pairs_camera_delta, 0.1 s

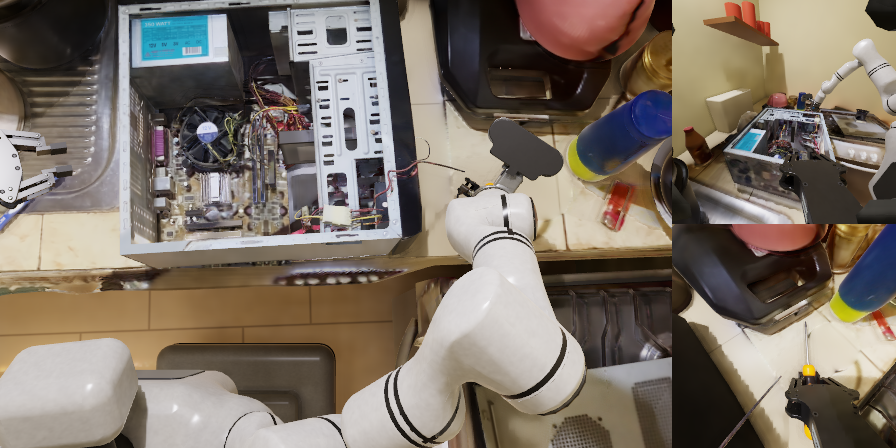R 237 -43 937, 20 -12 97, 83 56 -10, 25. L -318 -73 675, 85 -20 48, 31 94 -17, 23. Camera 928, 1 -18 -98

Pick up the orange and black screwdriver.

R: position x=+0 y=+0 z=+0 rotation rx=+0.2 ry=+0.1 rz=+0.0 grip=-25 | L: position x=+0 y=+0 z=+0 rotation rx=+0.0 ry=+0.0 rz=+0.1 grip=+1
